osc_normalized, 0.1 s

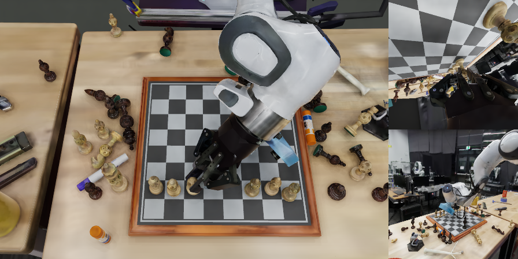R 658 -106 65, 41 -59 -70, 91 31 27, 21. Camera 862 -104 693, -45 0 -89, 0 100 -1

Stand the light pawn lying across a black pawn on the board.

[0.000, 0.000, 0.000, 0.000, 0.000, 0.000, 1.00]
